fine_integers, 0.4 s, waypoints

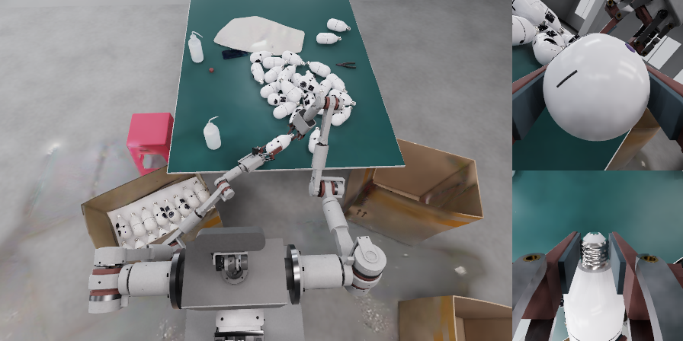R 648 -253 115, 22 20 -96, -78 -55 -29, 26. L 593 -174 113, 57 -82 0, -69 -48 54, 65. Camera -118 -49 1188, 48 -2 -88, -4 -100 0
64780,-25295,11542,-25360,13131,-1472,2550,59306,-17366,11349,16877,-3393,12406,6460

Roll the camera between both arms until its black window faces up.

64748,-25238,11310,-26062,13746,-2523,2012,59221,-17371,11060,16498,-8628,16339,2396
